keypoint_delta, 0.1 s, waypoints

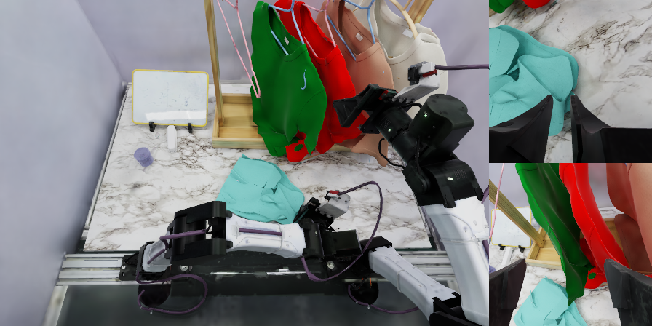R 256 456 415, -27 13 95, 92 34 22, 90. L 189 746 262, 19 46 87, 89 28 -35, 22. Camera 847, 0 87 49, 100 0 0

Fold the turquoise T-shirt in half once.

R500500500 L492474499505500499497497502
